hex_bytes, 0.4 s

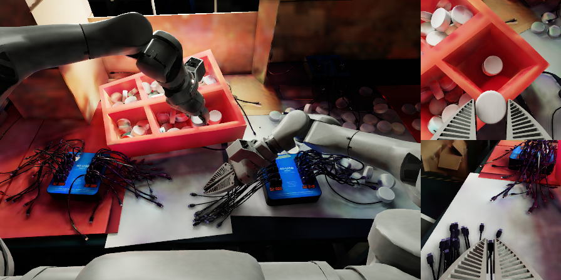R -20 760 445, -74 64 -20, -26 0 97, 9. L -51 620 624, 17 91 37, 88 3 -47, 48. Camera 801, -2 76 65, 100 2 0

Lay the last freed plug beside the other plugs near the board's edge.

7E96817E58857B079AFFFA5E7DC99089A8A2669B07
